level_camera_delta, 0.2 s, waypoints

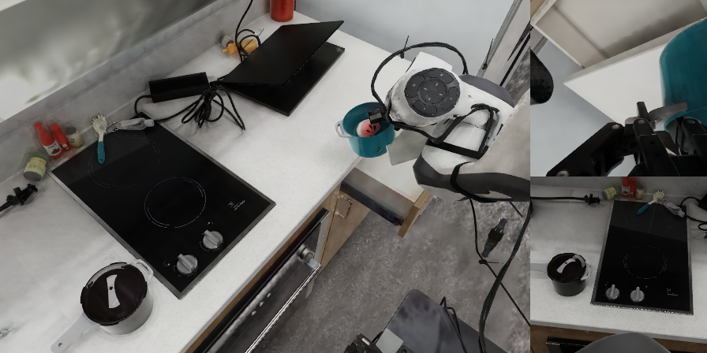R 292 609 643, 18 73 66, -94 33 -11, 22. Camera 767, 0 80 60, 100 0 0

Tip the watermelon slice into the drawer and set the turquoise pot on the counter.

R532501528497498482478
